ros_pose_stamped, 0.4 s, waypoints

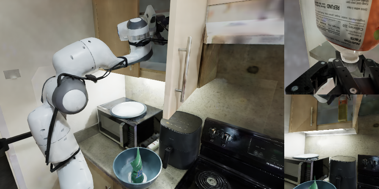R 604 -152 942, 74 -62 24, 64 77 0, 31. Camera -225 -515 836, 75 57 -33, 61 -79 0
pose: {position: {x: 0.6044, y: -0.1516, z: 0.9417}, orientation: {x: 0.211, y: 0.579, z: -0.269, w: 0.741}}
gripper: {position: 0.0306}

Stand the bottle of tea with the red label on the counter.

pose: {position: {x: 0.4941, y: -0.1125, z: 0.9354}, orientation: {x: 0.176, y: 0.585, z: -0.227, w: 0.758}}
gripper: {position: 0.0004}
